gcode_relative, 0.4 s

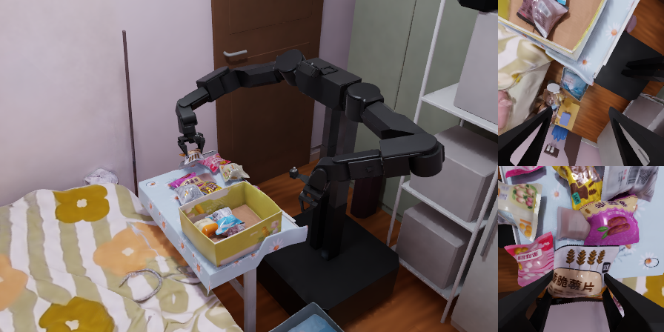R 437 -349 100, 4 32 -95, 99 -10 1, 63. L 313 297 197, 12 -23 -97, -88 -47 0, 86. Camera 1211 1250 1241, -46 -68 -56, -83 56 0

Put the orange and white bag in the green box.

T1 G91 G1 X-0.7 Y42.5 Z19.4 A0.1 B0.7 C0.7 S61.7
T2 G91 G1 X0.0 Y0.0 Z0.0 A0.0 B0.0 C0.0 S87.9
